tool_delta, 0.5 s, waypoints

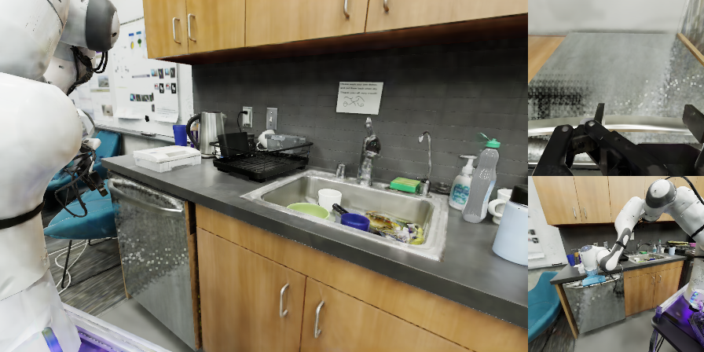R -600 348 893, 21 94 27, -81 1 59, 88. Camera 306, 1 28 96, 100 -3 0

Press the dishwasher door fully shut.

R500501502500500500500
